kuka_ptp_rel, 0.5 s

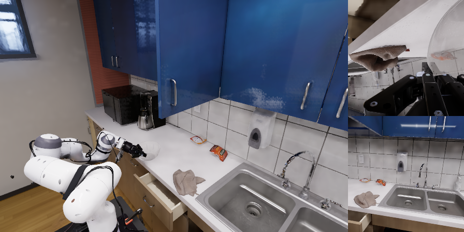R joints -56 -80 109 -112 16 127 104, 446 369 291, 63 -63 -46, 75 65 14, 5. Camera -136 -599 1048, 62 69 -38, 75 -67 0

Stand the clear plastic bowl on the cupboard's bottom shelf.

PTP_REL {A1 4.88, A2 6.20, A3 -10.35, A4 -11.57, A5 -4.09, A6 8.85, A7 -9.95}
GRIP(0.0)
